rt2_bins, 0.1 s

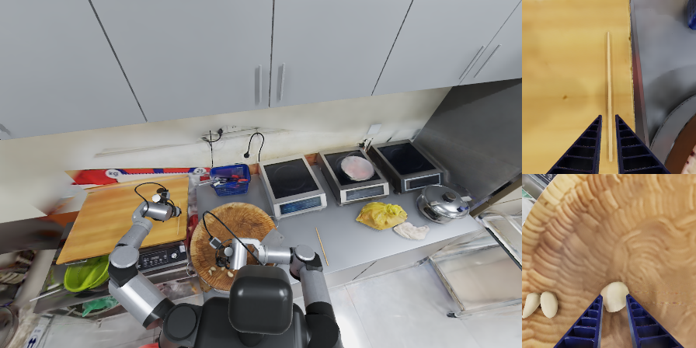R 343 185 140, 28 45 -85, 85 -52 0, 28. L 539 489 191, 49 12 -86, 24 -97 0, 18. Camera -41 -24 1239, 66 3 -75, 5 -100 1

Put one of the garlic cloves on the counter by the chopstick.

0 128 128 132 128 128 128 254 128 128 128 128 128 128 211
